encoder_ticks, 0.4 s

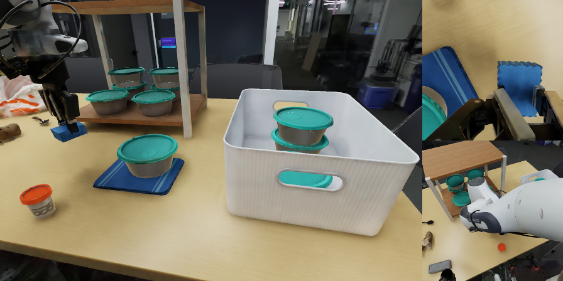R joints 23 -7 14 -140 -1 135 35, 376 280 119, 1 -2 -100, -4 100 -2, 36. Camera 174 -316 338, 71 54 -46, 59 -80 -2
2313,1974,2204,450,2041,3579,2449,36

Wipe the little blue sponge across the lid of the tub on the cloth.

2338,2116,2234,456,1994,3708,2576,0
